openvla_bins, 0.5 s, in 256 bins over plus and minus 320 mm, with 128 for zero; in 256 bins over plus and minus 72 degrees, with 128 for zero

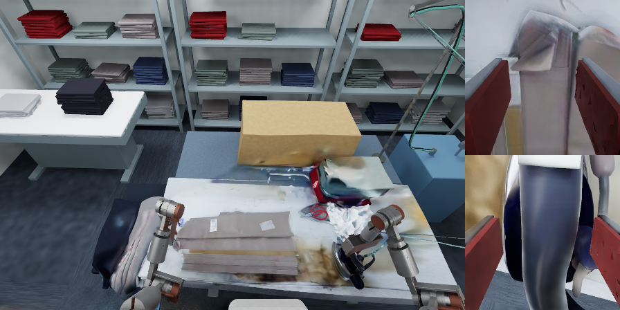R 566 460 1153, 1 69 73, 96 -21 18, 47. L -299 420 1250, 1 69 72, 2 -72 69, 33. Camera 1291, -1 -69 -72

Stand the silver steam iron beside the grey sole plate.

128 131 132 128 128 128 122 128 128 128 128 128 128 97
